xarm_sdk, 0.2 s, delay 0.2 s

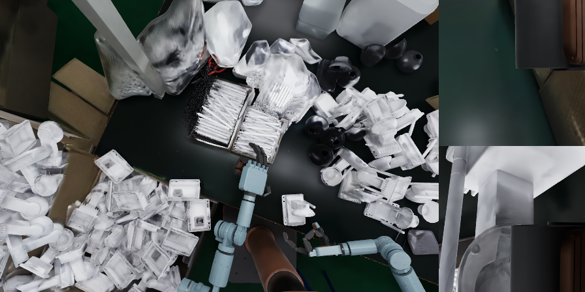R 229 -96 70, 85 14 -51, 5 -98 -19, 117, tips -76 -52 121, -112 -184 108, -87 -195 105, -14 -81 61, 5 -92 53. L 477 149 79, 9 50 -86, 99 2 11, 127, tips -80 53 119, -110 196 100, -84 206 97, -12 82 61, 8 92 53. Camera 499 264 1082, 7 0 -100, 1 -100 0
right.set_servo_cartesian([228.8, -96.3, 69.8, -159.3, -56.9, -14.7])
right.set_gripper_position(683)
right.move_thumb(-76.5, -51.7, 120.9)
right.move_index(-112.1, -183.5, 108.3)
right.move_middle(-86.9, -194.9, 104.9)
right.move_ring(-13.9, -81.0, 61.4)
right.move_little(5.5, -91.8, 52.5)
left.set_servo_cartesian([477.1, 149.1, 79.2, 172.4, -29.3, 95.1])
left.set_gripper_position(735)
left.move_thumb(-79.8, 53.1, 119.1)
left.move_index(-109.7, 195.8, 100.0)
left.move_middle(-83.9, 206.4, 96.9)
left.move_ring(-12.0, 82.1, 60.8)
left.move_little(8.3, 91.9, 53.5)

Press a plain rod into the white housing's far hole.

right.set_servo_cartesian([228.8, -96.4, 69.7, -159.3, -56.9, -14.7])
right.set_gripper_position(698)
right.move_thumb(-75.9, -51.8, 120.8)
right.move_index(-111.8, -183.0, 108.6)
right.move_middle(-86.5, -194.3, 105.2)
right.move_ring(-13.9, -81.1, 61.6)
right.move_little(5.5, -91.9, 52.7)
left.set_servo_cartesian([472.4, 149.5, 76.1, 172.8, -29.4, 95.0])
left.set_gripper_position(752)
left.move_thumb(-79.7, 53.5, 118.9)
left.move_middle(-83.9, 206.3, 96.9)
left.move_ring(-12.0, 82.2, 61.0)
left.move_little(8.3, 92.0, 53.8)
